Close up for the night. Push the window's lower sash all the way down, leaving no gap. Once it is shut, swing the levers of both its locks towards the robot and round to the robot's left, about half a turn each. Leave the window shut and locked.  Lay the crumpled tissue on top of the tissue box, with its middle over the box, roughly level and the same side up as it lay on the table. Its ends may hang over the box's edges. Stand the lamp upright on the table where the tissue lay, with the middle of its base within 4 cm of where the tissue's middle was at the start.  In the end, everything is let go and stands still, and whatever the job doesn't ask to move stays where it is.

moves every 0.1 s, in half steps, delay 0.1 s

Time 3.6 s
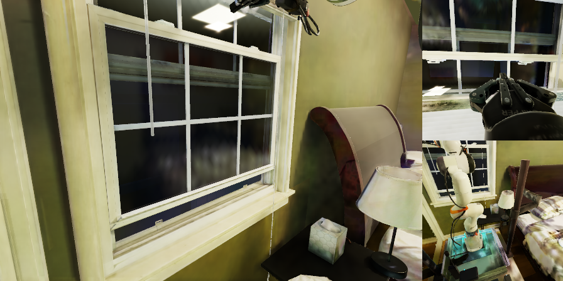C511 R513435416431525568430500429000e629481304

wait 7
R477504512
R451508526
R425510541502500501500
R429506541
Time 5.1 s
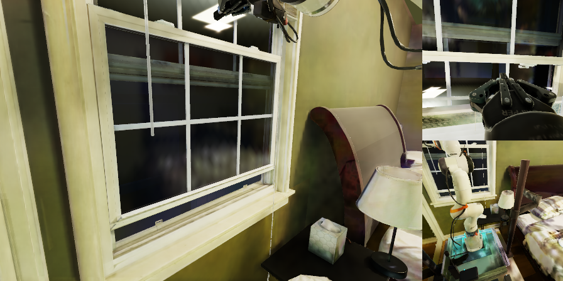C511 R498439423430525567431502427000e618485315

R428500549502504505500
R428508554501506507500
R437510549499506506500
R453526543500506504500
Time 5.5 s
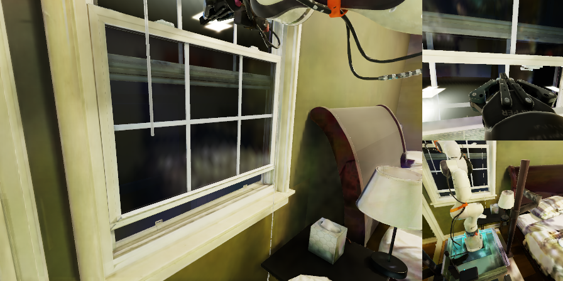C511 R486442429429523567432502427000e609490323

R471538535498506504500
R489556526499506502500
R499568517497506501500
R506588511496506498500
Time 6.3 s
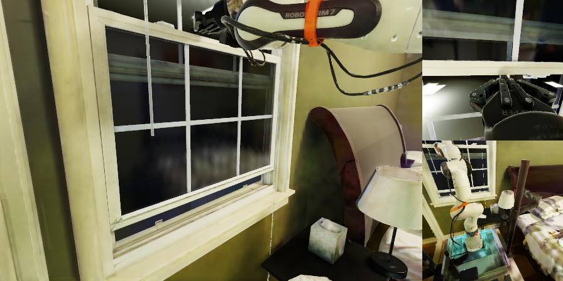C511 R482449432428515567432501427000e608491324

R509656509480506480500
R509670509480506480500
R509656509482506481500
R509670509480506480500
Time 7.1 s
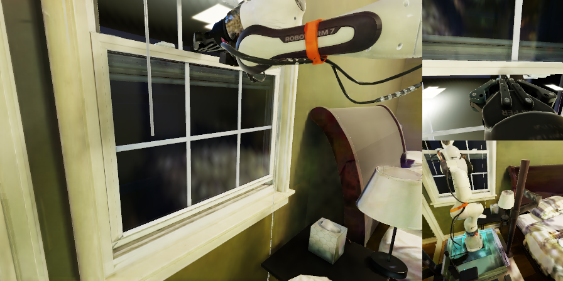C511 R482461432428519567432500427000e610489322

R509654509482506481500
R509650509483506484500
R509642509483506484500
R509646509482506481500
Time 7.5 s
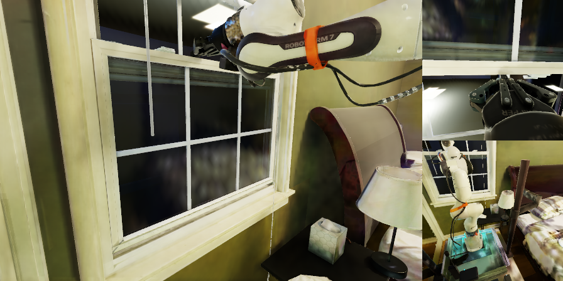C511 R482465432428519567432500427000e611489322

R510638507482506481500
R510642507481506483500
R510644507481506483500
R510646507483506484500
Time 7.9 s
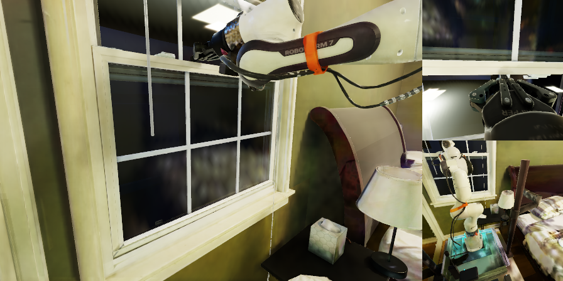C511 R482469432429520567431500427000e611488322

R510646507484506482500
R510644507482504481500
R510644507481504483500
R510642507481504483500
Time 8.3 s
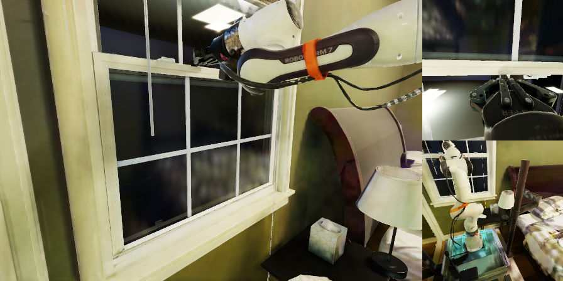C511 R482472432429520567431501427000e611488322

R510646507481504483500
R510646507480506480500
R510646507480506480500
R510646507480506480500
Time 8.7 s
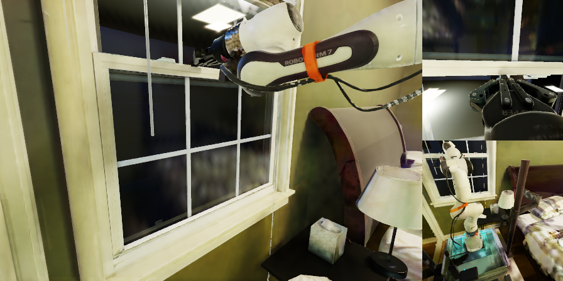C511 R482472432428519567432501427000e611488322

R510646507478506480500
R510646507478506480500
R510646507478506480500
R510646507478506480500
R510646507478506480500
R510646507478506480500
R510646507478506480500
R510646507478506480500
R510646507478506480500
R510646507478506480500
R500500500500500500500
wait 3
R495470482499496497500
R490438463497492497500
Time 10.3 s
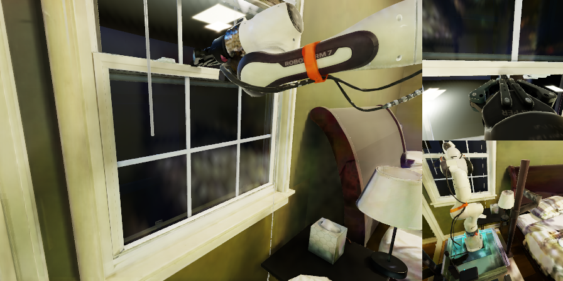C511 R481471432428518567432500427000e611488321

R476438455493482490500
R467450450490472487500
R462470457489466484500
R463484466491466485500
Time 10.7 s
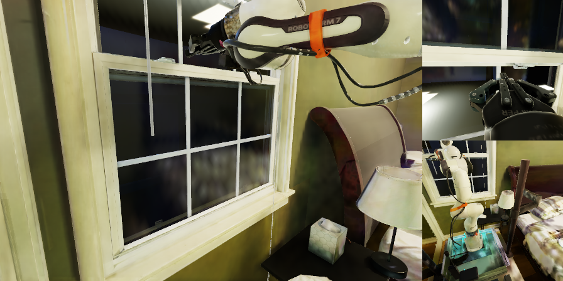C511 R477463424422524557441500419000e611488322

R463492479494470489500
R473496492497480492500
R472500499498488495500
R473502501497492497500
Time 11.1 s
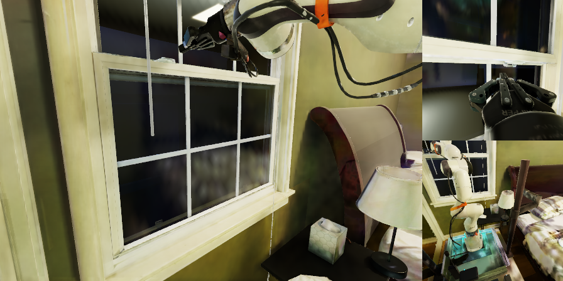C511 R473463421417529548450500413000e610490324

R474502499499494497500
R475502498499494497500
R476502496
R474502495
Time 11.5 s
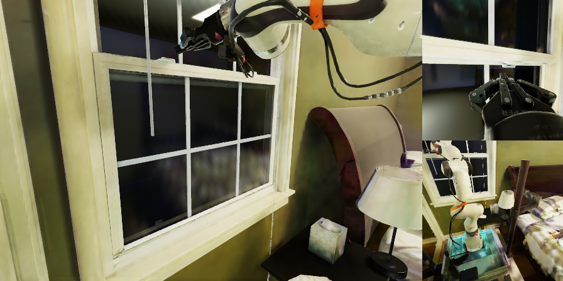C511 R470463421416530545452499412000e608491326

R477500497
R484500497
R491500500
R495500502
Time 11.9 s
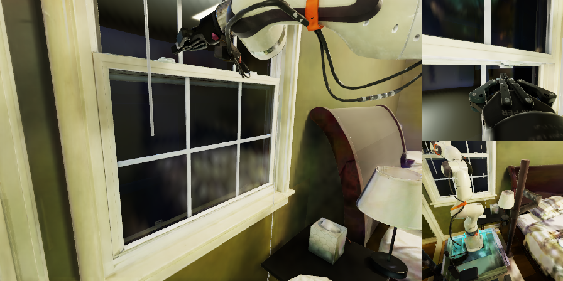C511 R468464420415530544453499411000e606492327

R497500501
R496500500
hold
hold
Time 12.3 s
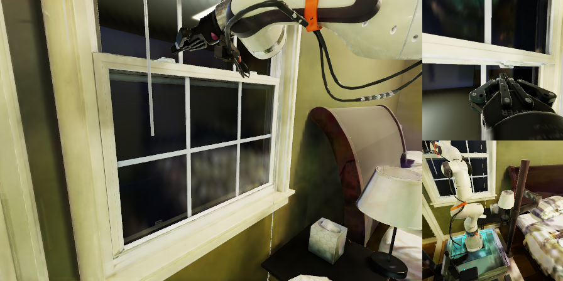C511 R467463420416531544454501411000e606493327

hold
hold
hold
hold
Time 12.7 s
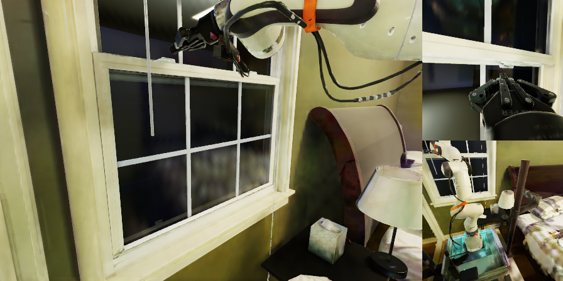C511 R467463420416531544454501411000e605493328

hold
hold
R501516503500498500500
R499530506503496499500
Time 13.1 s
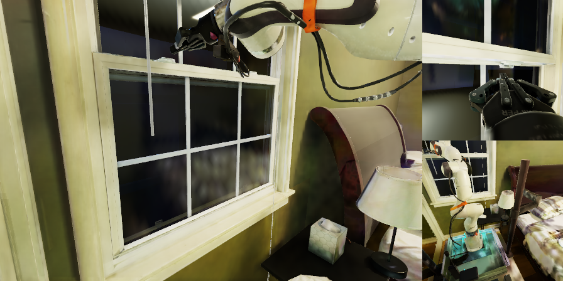C511 R467464420416531544453500412000e605493328

R499550508500498496500
R499564506497498492500
R504562502498498490500
R508566497497496488500
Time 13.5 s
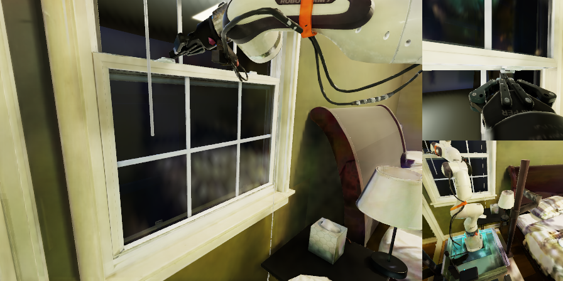C511 R466467421416532544453500412000e605493328

R516568488497496488500
R523568477497496488500
R527570464494498489500
R529570454491500490500
R524560445493502490500
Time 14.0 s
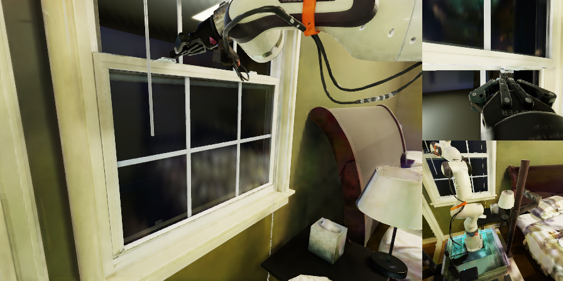C511 R467467419416533544453500412000e607492326

R516552439496502494500
R507520450501498498500
R497486462505494502500
R513490480504494502500
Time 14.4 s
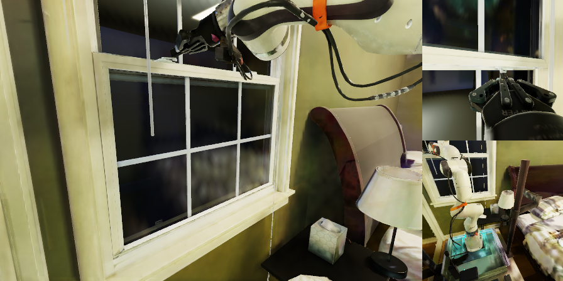C511 R468467413416533544454500411000e609489323

R533494495504496500500
R544502513
R550512525506500501500
R542528519
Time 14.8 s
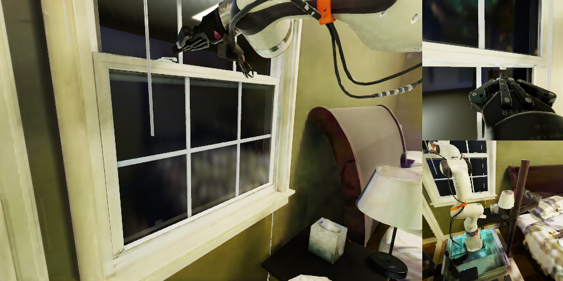C511 R471465416416531544454499411000e610489322

R531540509
R514540498502502501500
R502536490500504500500
R486518478501502503500
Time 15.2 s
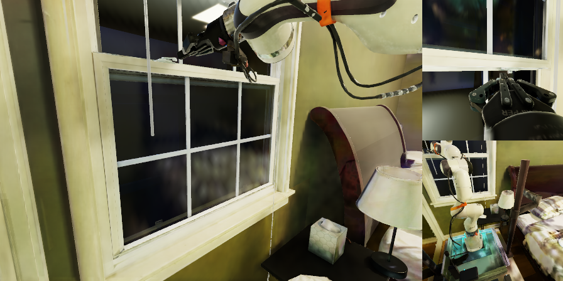C511 R472469418416532544453499412000e611489322

R469502471
R458498462502500505500
R446500454
R436502447
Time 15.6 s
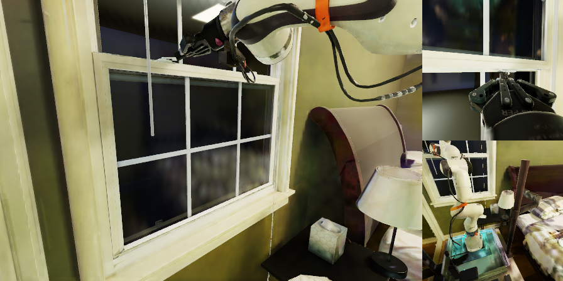C511 R469469415417532545452500412000e610489322

R435504449500496504500
R441502461
R448498470
R456496487
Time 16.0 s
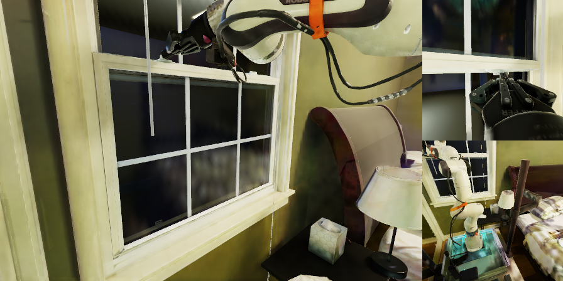C511 R461469407416532544453499412000e607490322

R461494498
R471498511
R477500518503498499500
R481500518
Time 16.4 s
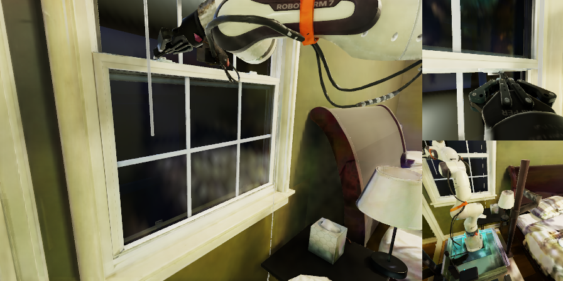C511 R457469407416531544453499412000e603493324

R486500518
R489502515
R489502515
R501510507501500498500
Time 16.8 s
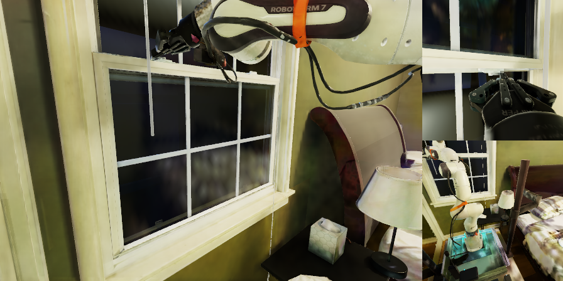C511 R455469409416531544453499411000e601494326

R511518500499500497500
R520506489
R529492478
R562464484
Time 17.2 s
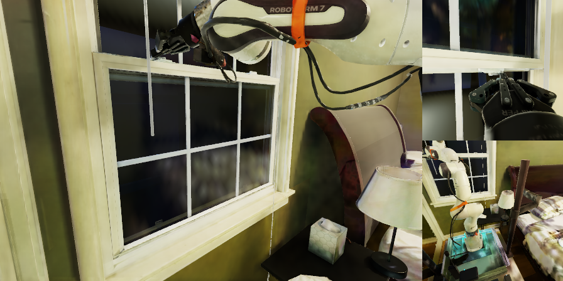C511 R455468408416531544454499411000e602494325

R593440489501502498500
R609452511501506498500
R611474527502508496500
R602502536501510494500
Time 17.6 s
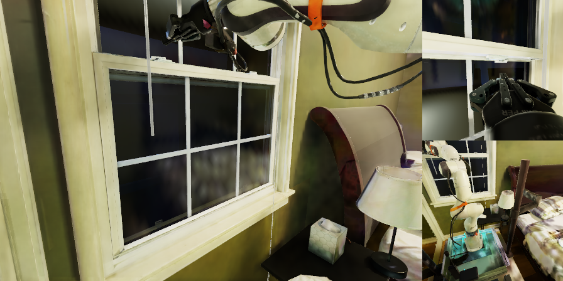C511 R467457411417529548450498413000e607491323

R573520523501506494500
R568526528501506494500
R571524533501508494500
R581522545502510495500
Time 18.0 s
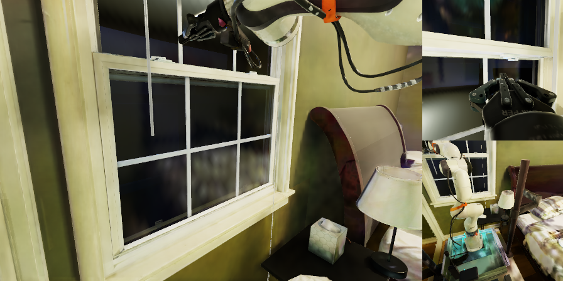C511 R476457418420530552445498416000e611488321

R567518532502508496500
R569516533502508496500
R572516536503510497500
R581516545503512497500
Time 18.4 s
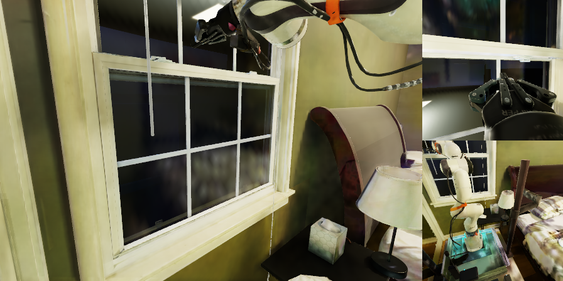C511 R485458426424531557440499420000e614487320

R565516531503508499500
R566514534503508499500
R569514537502510501500
R580512546503512499500
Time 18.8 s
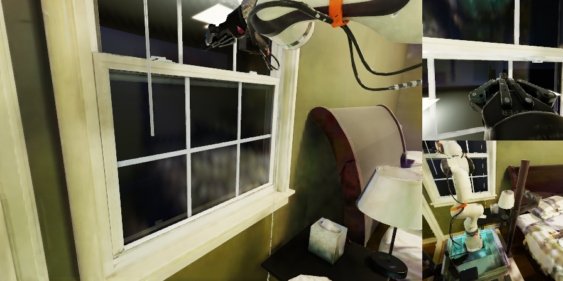C511 R493458433428532561435499424000e616486320

R564512533502508501500
R565512535502508501500
R569512537502510501500
R578512546503512499500
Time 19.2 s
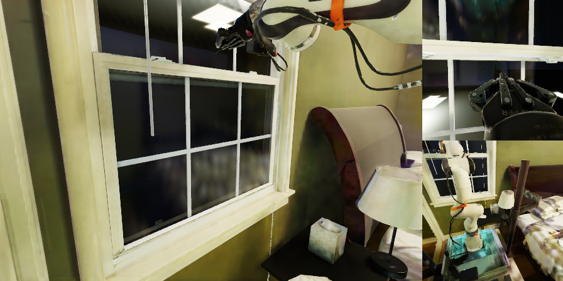C511 R503459442433532566430499429000e618486321

R562512532502508501500
R563512535502510501500
R566512538502510501500
R577510547502512501500
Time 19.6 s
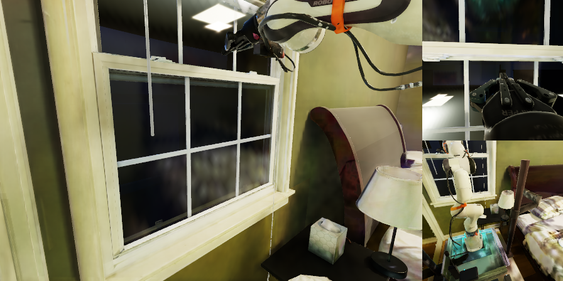C511 R512459450437532570425500433000e619486322

R563510535502510501500
R563510536502510501500
R563510541502510501500
R572512549502514501500
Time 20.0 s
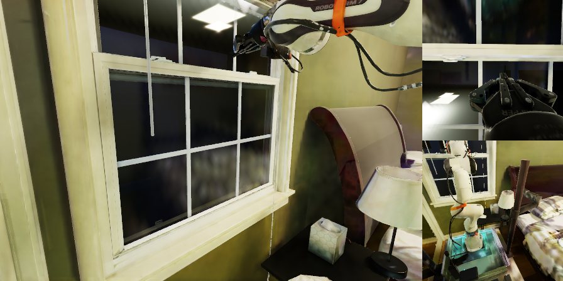C511 R520459456441532574422500437000e620486322

R559512539502510501500
R559512546502512501500
R561510551501512503500
R569508561503514503500
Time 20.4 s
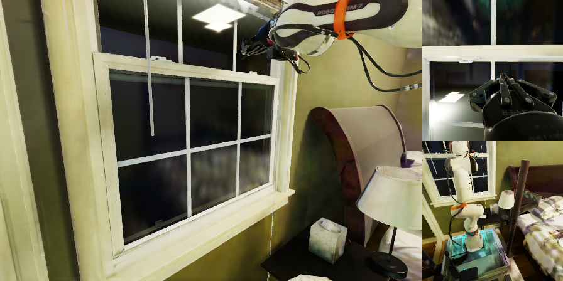C511 R529460463445533577418500442000e621486324

R553506548504512502500
R552504556504512502500
R549502563504512502500
R548502565503512503500
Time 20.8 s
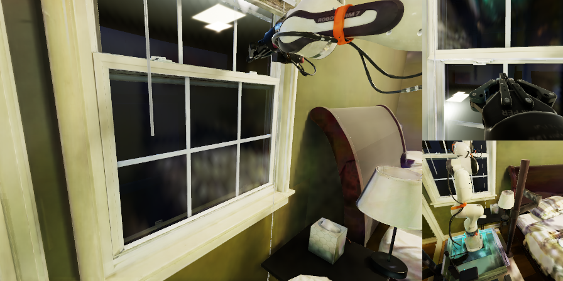C511 R537461470451533580415500448000e621487326

R549504572503512503500
R543506571504510502500
R536504566504508502500
R526502551504506502500
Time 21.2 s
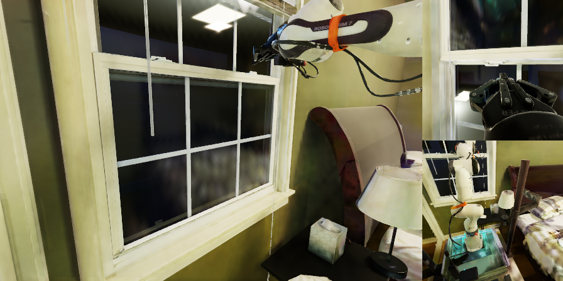C511 R543463479455533583412500452000e621489331

R522500545504506502500
R520500539
R521500536501504503500
R520500533
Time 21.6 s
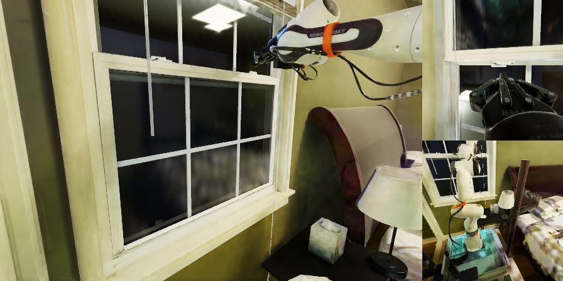C511 R545463484457532584411501454000e620491335

R519500530501504503500
R518500528
R518502528500504500500
R519502526
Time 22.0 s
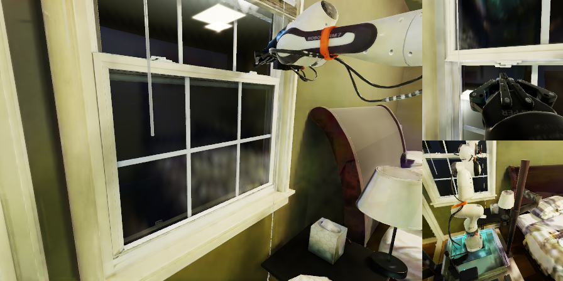C511 R547463487458531585410501455000e619493337

R518502523
R516500518
R515500515
R515500511
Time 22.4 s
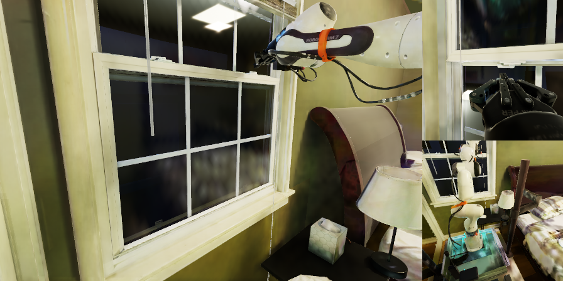C511 R547464489459531585410501456000e618494339

R514500508
R514500508
R514502508
R510502507
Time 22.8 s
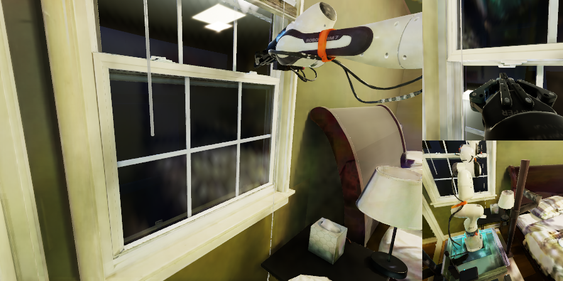C511 R548463490459531586410501457000e618494339

R505502504
hold
R496500498
R496498498
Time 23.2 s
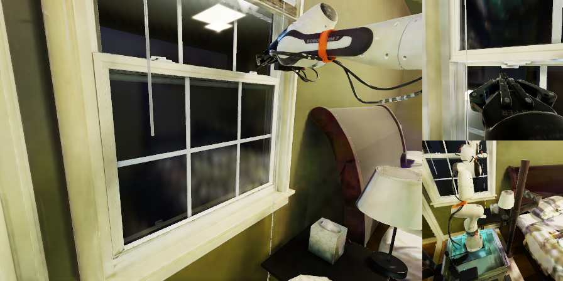C511 R549464491459531586410500457000e619494340

hold
hold
hold
hold
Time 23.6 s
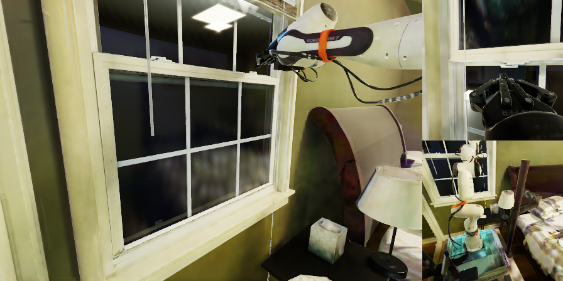C511 R549464491459531586410500457000e619495340

hold
R497518501500502500500
R496534505
R494552504496502498500
R495564502495500498500
R497560497493500497500
R498570490489498495500
